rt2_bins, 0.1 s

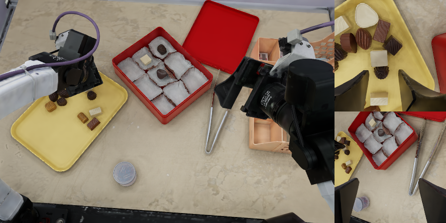R 282 -177 263, 76 34 -56, 8 -90 -43, 87. L 379 213 55, 49 20 -85, 47 -88 7, 45. Camera -3 -43 808, 38 2 -92, 7 -100 1

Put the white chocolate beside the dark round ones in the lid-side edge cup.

0 128 128 128 128 128 128 0 128 128 128 128 128 128 123
